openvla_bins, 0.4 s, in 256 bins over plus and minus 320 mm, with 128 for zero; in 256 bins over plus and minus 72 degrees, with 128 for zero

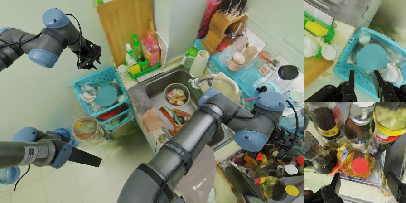R 458 215 670, 31 71 63, -75 59 -30, 70. L -292 -192 813, 13 29 95, -53 83 -18, 30. Camera 945, 0 -45 -89

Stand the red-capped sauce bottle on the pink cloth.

129 129 130 128 128 128 177 128 128 128 128 128 128 89
